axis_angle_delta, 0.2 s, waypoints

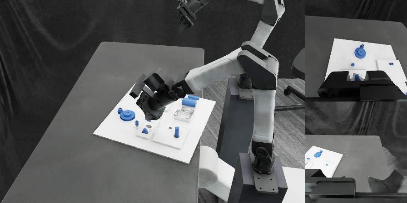R 318 -360 228, 74 4 -67, 2 -100 -4, 74. L 406 102 64, 61 -34 -71, -27 -94 22, 10. Camera 287 999 829, 9 -79 -61, -99 -12 0

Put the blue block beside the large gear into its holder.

right position: 0.0 0.1 0.0; rotation: -0.86 0.02 -0.52 0.4
left position: -0.1 -0.1 -0.8; rotation: -0.04 -0.04 -1.00 1.2; gripper: 0.0
